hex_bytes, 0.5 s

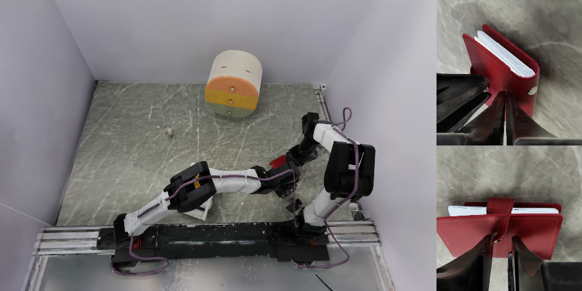R 333 903 451, 1 100 0, 46 0 -89, 19. L 303 906 413, 62 72 32, -64 70 -33, 0. Camera 938, 4 86 51, 100 -4 0

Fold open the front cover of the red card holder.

81480D7FB7F84D97F7FFF8007FF804800800800FFF
